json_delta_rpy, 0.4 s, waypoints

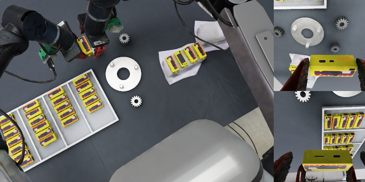R 528 -16 215, -1 40 -92, -99 9 5, 85. L 529 6 215, -6 -30 -95, 100 -9 -4, 60. Camera 217 8 919, 15 -10 -98, -55 -84 0

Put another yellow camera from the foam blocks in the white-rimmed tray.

{"right": {"position": {"x": 1.1, "y": -13.7, "z": 29.8}, "rotation": {"roll": 0.0, "pitch": 0.0, "yaw": 0.1}, "grip": 1.00}, "left": {"position": {"x": 1.7, "y": 9.0, "z": 30.3}, "grip": 0.54}}
